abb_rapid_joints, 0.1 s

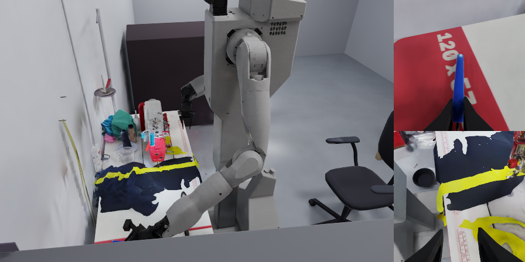R joints 40 -34 4 120 14 -7 58, 224 -158 165, 12 72 -68, 99 -17 0, 37. L joints 2 31 -4 -56 18 1 29, 581 482 26, 79 -25 -57, -30 -95 1, 11. Torso joints -100. Base. Camera 424 1340 1170, -14 -81 -56, -98 17 0
T_ROB_R: MoveAbsJ [40.3,-33.8,3.5,120.2,13.7,-7.2,58.0], vmax, fine, tool0;
T_ROB_R: g_MoveTo 36.8;
T_ROB_L: MoveAbsJ [1.8,30.7,-3.9,-55.6,17.8,0.6,28.9], vmax, fine, tool0;
T_ROB_L: g_MoveTo 10.7;
Set_torso [-100.0];
Set_base [0.0,0.0,0.0];

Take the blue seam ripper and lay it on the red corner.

T_ROB_R: MoveAbsJ [40.3,-33.9,3.7,120.2,13.3,-7.2,57.5], vmax, fine, tool0;
T_ROB_R: g_MoveTo 38.1;
T_ROB_L: MoveAbsJ [2.1,30.5,-4.0,-55.1,17.8,0.4,29.0], vmax, fine, tool0;
T_ROB_L: g_MoveTo 0.0;
